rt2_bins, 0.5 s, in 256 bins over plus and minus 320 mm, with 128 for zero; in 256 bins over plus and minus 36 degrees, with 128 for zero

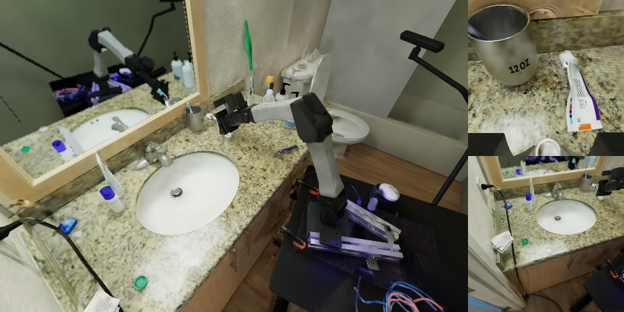R 494 -285 30, 69 -40 -60, -50 -86 0, 28. Camera 224 480 671, 20 -68 -70, -96 -28 0

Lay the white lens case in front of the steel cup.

0 128 128 127 128 128 128 255
